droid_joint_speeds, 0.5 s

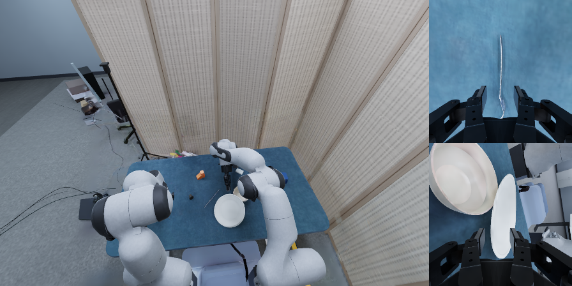R joints 9 56 9 -68 5 70 75, 489 -62 91, -82 -5 -57, -57 24 79, 36. L joints -9 6 22 -152 -6 157 138, 411 353 64, -1 0 -100, -26 96 0, 39. Camera -114 17 1136, 71 0 -71, -2 -100 -3

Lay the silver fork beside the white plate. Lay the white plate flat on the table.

[0.00, 0.04, 0.00, 0.05, 0.01, -0.03, 0.01, 0.58, 0.00, 0.00, 0.00, 0.00, 0.00, 0.00, 0.00, 0.54]
